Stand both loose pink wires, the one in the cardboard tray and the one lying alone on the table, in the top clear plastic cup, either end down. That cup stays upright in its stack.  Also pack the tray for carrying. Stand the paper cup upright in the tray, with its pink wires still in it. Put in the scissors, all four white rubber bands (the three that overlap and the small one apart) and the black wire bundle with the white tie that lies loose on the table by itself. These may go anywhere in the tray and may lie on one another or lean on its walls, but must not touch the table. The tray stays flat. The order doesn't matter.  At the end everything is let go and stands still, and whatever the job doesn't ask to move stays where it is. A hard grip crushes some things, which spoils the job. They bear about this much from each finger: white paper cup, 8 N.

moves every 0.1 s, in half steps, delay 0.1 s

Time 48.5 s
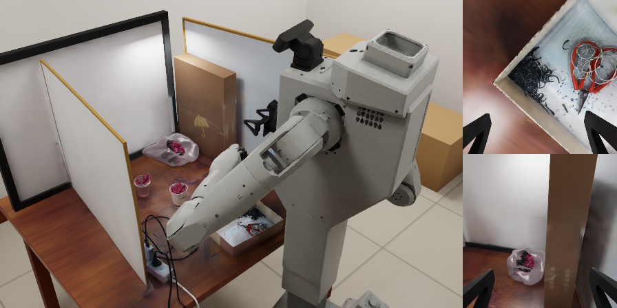C535 R522758689418495557558499582089e651781593 L520816626528596503496504400089e474764521

L474498588503446480466
L485508585504446478480
L493516579504446478500
L495522578505446479500
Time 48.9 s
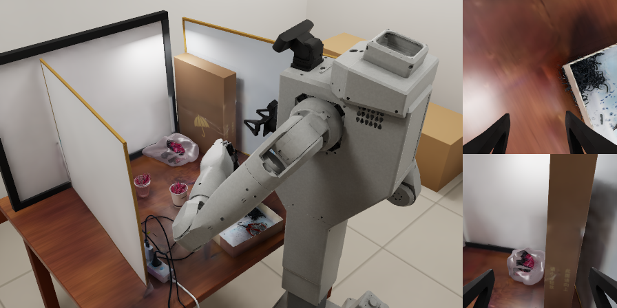C535 R522758689418495557558499582089e651781593 L512815645535591520537506407054e480770527

L493522579506446481500
L491522583508444480500
L492524585509444481500
L497526584510446483500
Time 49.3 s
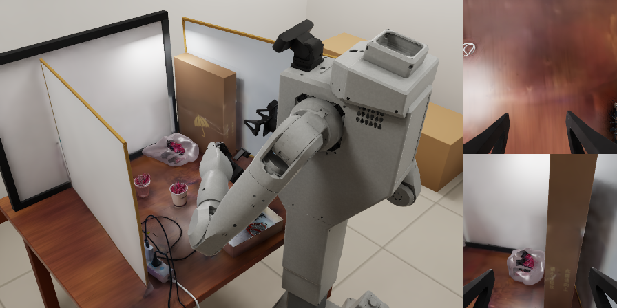C535 R522758689418495557558499582089e651781593 L508817661534586538568506427054e491777532

L499526584512446482500
L502528585513446483500
L504530584514446485500
L507526571512454486500e633530557
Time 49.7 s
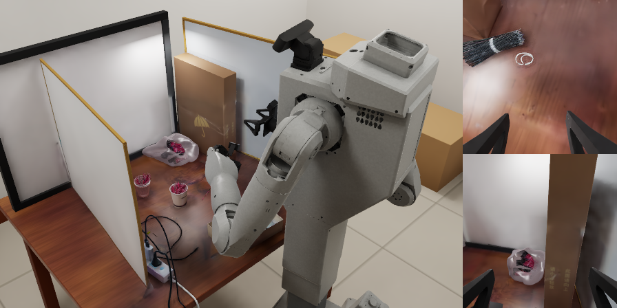C535 R522758689418495557558499582089e651781593 L502822678521578558592505460054e511786540

L510522562511462487500e620520556
L513514538505478494500e576510537
L519508516502494496500
L511502502
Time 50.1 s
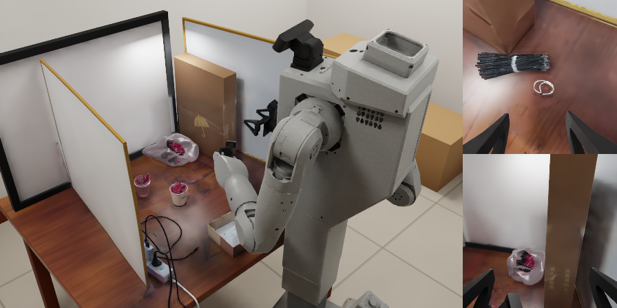C535 R522758689418495557558499582089e651781593 L506825689515574566598499480054e530789549

L489502495
L489500495
L495502496
L496502498
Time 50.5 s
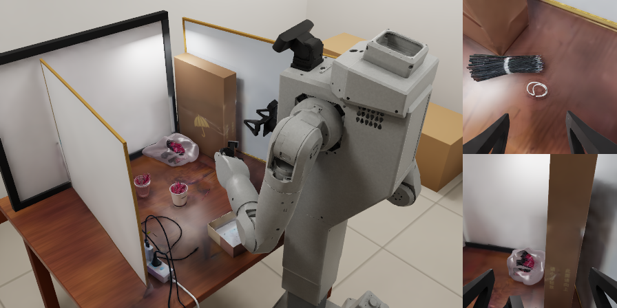C535 R522758689418495557558499582089e651781593 L505825688514573566598499481054e530790549

hold
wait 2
L502512513500504500500
L507524530500508500500
L508536546499512498500
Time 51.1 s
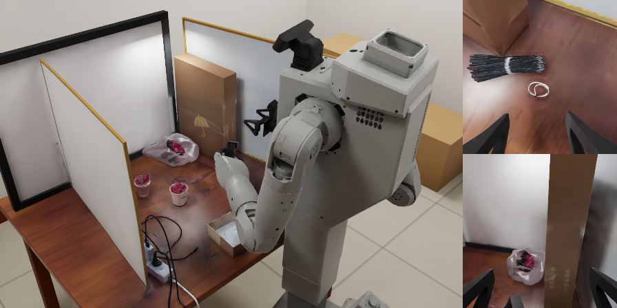C535 R522758689418495557558499582089e651781593 L504828689514574566598500479054e529789551

L510536555499516498500
L513524545502512499500
L507516527
L504510512
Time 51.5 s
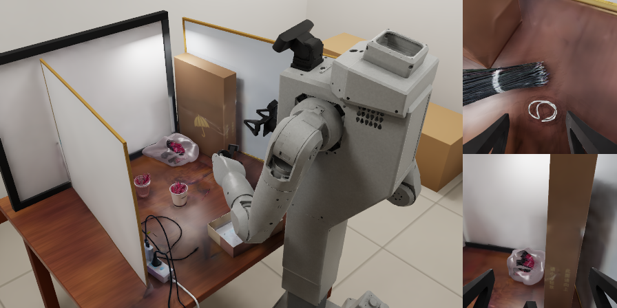C535 R522758689418495557558499582089e651781593 L504833697519574565596501471054e526787558

L507516503
L507510500499500498495
L508500504500500500495e494500499
L508498504502500499495
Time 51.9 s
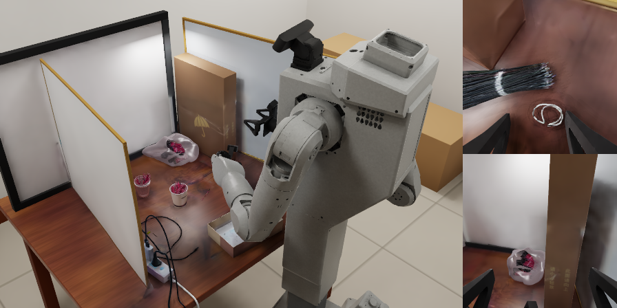C535 R522758689418495557558499582089e651781593 L504836697518574565596501472049e525786559

L507500503502502499495
L504500499499502498495
L503502500499500498495
L503500500500500500495
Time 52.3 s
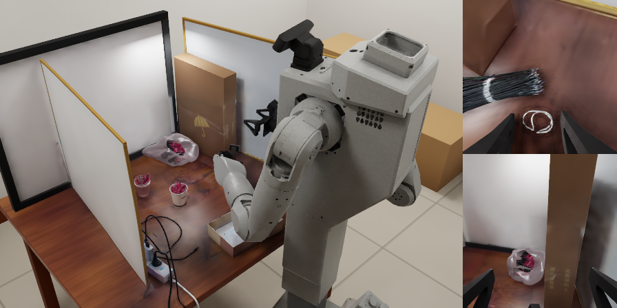C535 R522758689418495557558499582089e651781593 L506836698520574565596500471043e526786559

L503500500500500500495
L502500499500500500495
L501498502500500500495
L500500500500500500495
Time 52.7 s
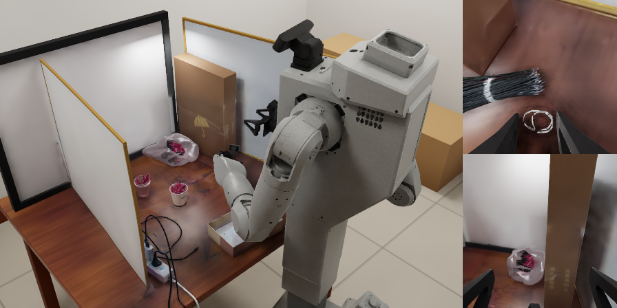C535 R522758689418495557558499582089e651781593 L506836698520574565596500471033e526786559

L500500500500500500495
L500500500500500500495
L500500500500500500495
L500500500500500500495
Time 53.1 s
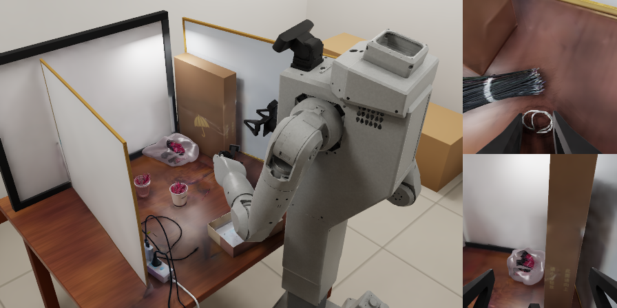C535 R522758689418495557558499582089e651781593 L506836698520574565596500471028e526786559

L500500500500500500495
L501500502500500500495
L499480498500500500508
L498462494
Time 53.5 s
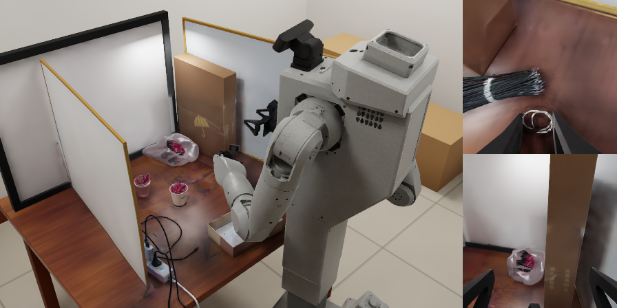C535 R522758689418495557558499582089e651781593 L506836698520574564596500471028e525786558

L496448491
L493448487
L493472490
L495492494
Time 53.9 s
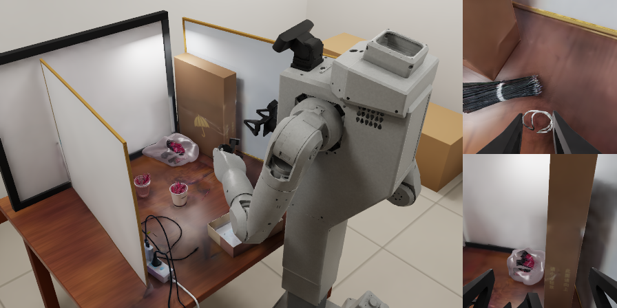C535 R522758689418495557558499582089e651781593 L506826697520573565596500471028e524787557

L498504497
L498504497
L498502497
L498504497
L498502497
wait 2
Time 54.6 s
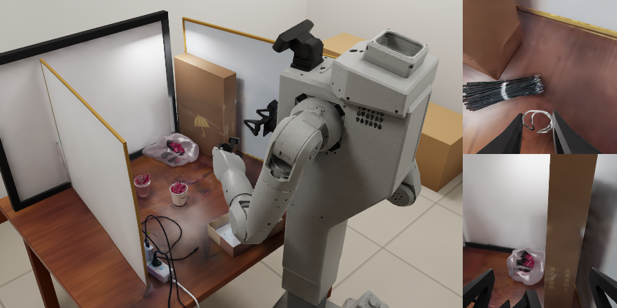C535 R522758689418495557558499582089e651781593 L505826696520573565596500471028e524787556

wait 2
L507490473503498498500
L515480442505496496500
L521472403505494494500
L530480377504494492500
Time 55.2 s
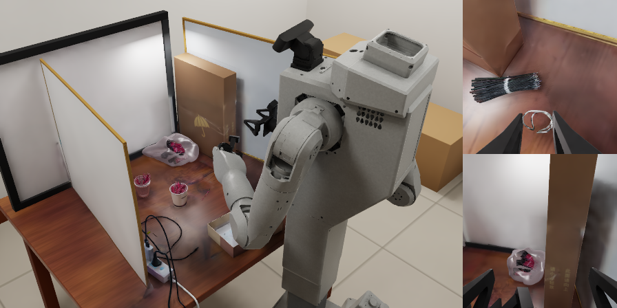C535 R522758689418495557558499582089e651781593 L507819688519571568596500473028e526789546

L532482366504492492500
L530476367505490494500
L530472367505488494500e575502372
L530470365506488495500e584494370
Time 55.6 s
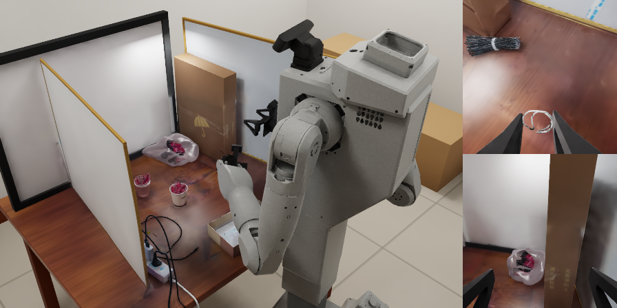C535 R522758689418495557558499582089e651781593 L511814664518567572598496479028e535791523

L528474354504484495500e591484363
L526472341505482496500e597470351
L516482328502476499500e608458343
L507486315497470500500e622444340
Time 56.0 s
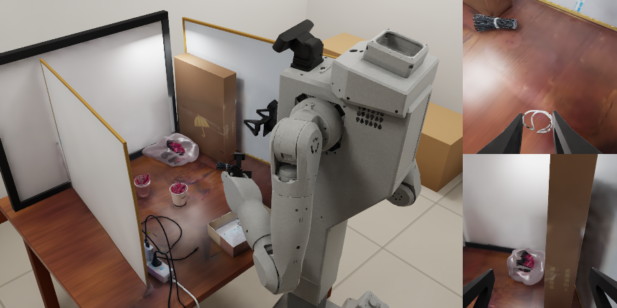C535 R522758689418495557558499582089e651781593 L512811644512565575599495488028e547789505

L485504309491460504500e634436354
L466522303483450507500e648428371
L456552312480446507500e647432396
L454578324477446506500e644436423
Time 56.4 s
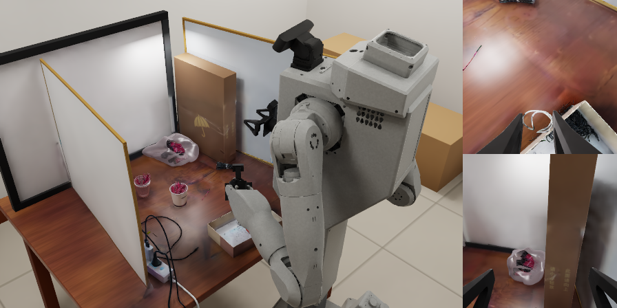C535 R522758689418495557558499582089e651781593 L509812625499568573600496505028e561784491

L466602361482458506500e618450452
L484618403487472502500e590466477
L504598448492486499500e559482497
L514560485495496496500
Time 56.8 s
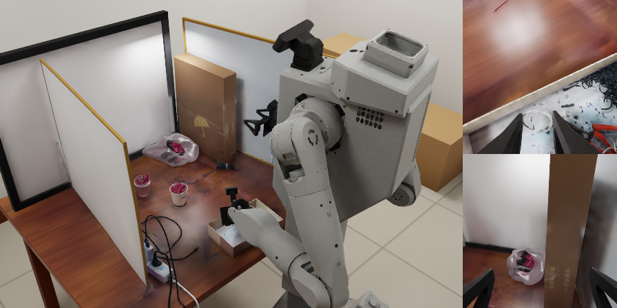C535 R522758689418495557558499582089e651781593 L503828607484574566597501522028e573778484

L504508509502500499522
L491490511504500502522
L494494505503498500513
L498496504
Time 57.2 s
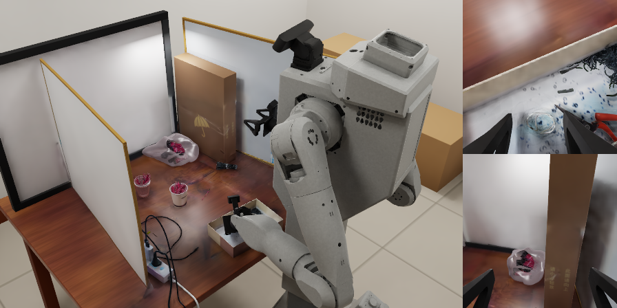C535 R522758689418495557558499582089e651781593 L504833606485575565597500523049e576777484

L500498503
L501496504
hold
hold
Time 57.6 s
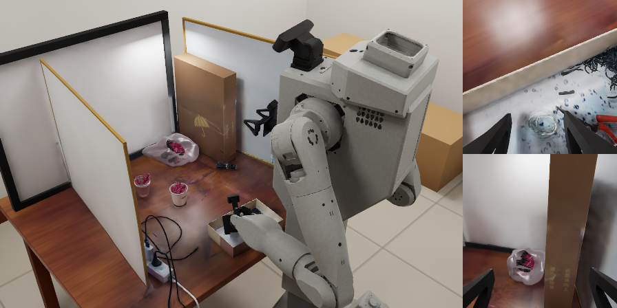C535 R522758689418495557558499582089e651781593 L504833607485574565597500523049e577777485

hold
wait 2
L500474500
L498446501
L483414500501508502500
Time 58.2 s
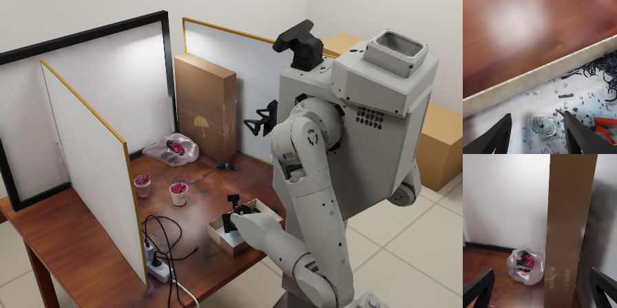C535 R522758689418495557558499582089e651781593 L504827608484574566597500524049e574778484

L466400500504514502500
L424414493504526505540
L386424496507536507540
L367444507506544505525
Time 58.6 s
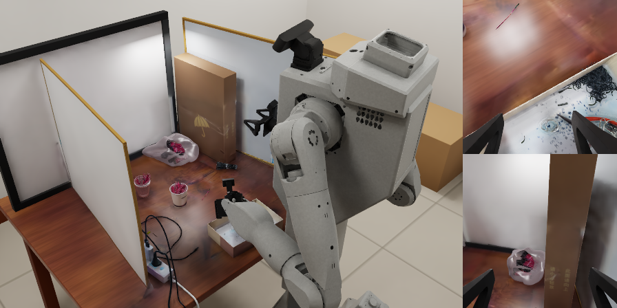C535 R522758689418495557558499582089e651781593 L496811608496571571600497508084e560779481

L355456514506550505506e293506511
L349470533505556504500e282500539
L335478548507560503500e268492564
L342486555506558501500e281486577
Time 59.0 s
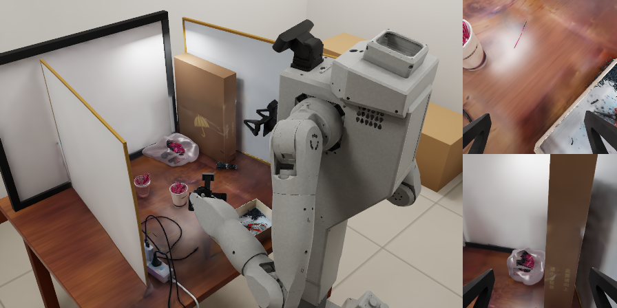C535 R522758689418495557558499582089e651781593 L481807610509569572599499488089e536780482

L349490555503556500500e295480582
L348496553501554502500e304476590
L350496552502552503500e316472596
L353500557501550502500e327470605
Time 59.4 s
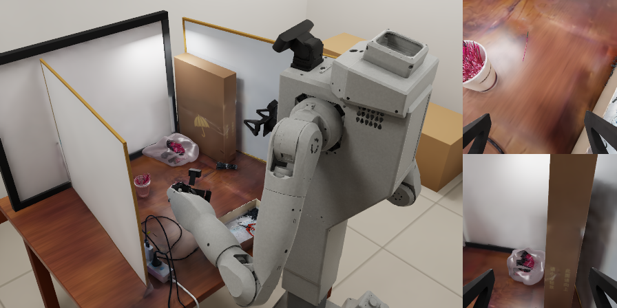C535 R522758689418495557558499582089e651781593 L469807617524567570595499469089e518780490

L358502556500548503500e339466612
L357506559500548503500e346464621
L365506558500548503500e357460626
L364508564500548503500e360454638
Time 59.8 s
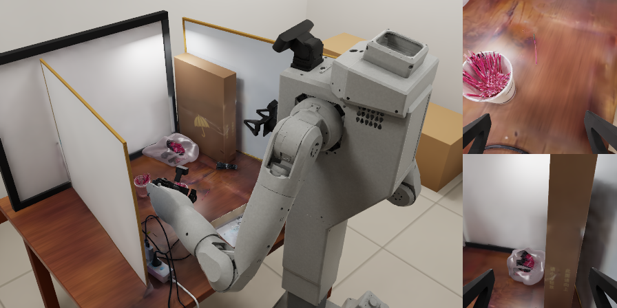C535 R522758689418495557558499582089e651781593 L456810624538566565587499450089e500778502

L363510570501548502500e363446651
L388506556501538502500e389452627
L415500547501530502500e417462600
L437494533501520502500e441470572
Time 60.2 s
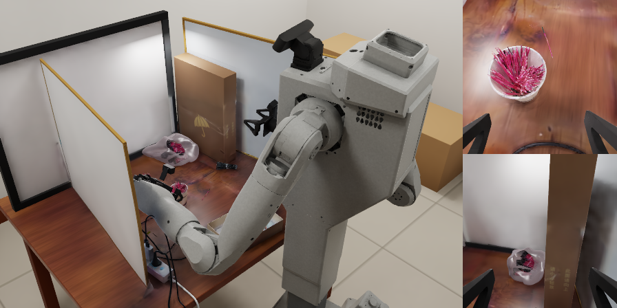C535 R522758689418495557558499582089e651781593 L445812629546567558579499438089e489774513

L457492519500510500500e463480541
L480492507
L497496500
L505508494
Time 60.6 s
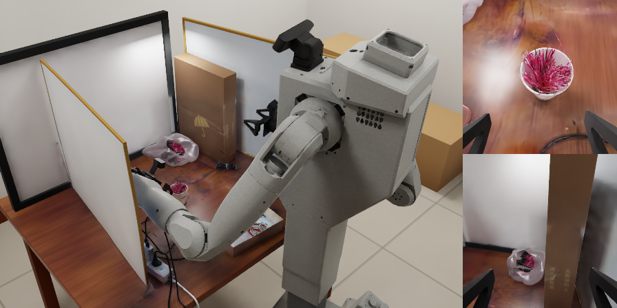C535 R522758689418495557558499582089e651781593 L437809633549566556574502433089e482771522

L504508495
L499502496
hold
hold
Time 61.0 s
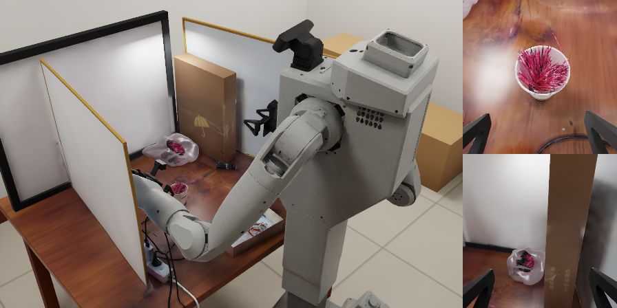C535 R522758689418495557558499582089e651781593 L438811633550567555574500433089e483772522

hold
L515512511
L528526522
L543542533
L555550542
L549548541
L537542537
